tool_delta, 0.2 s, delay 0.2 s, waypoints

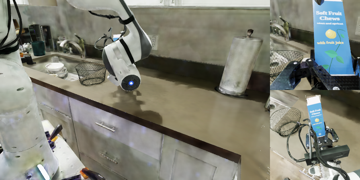R -72 235 858, -18 0 98, 98 -3 18, 57. Camera 431, 1 45 89, 100 -2 0

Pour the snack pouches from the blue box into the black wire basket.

R501501498499500500499
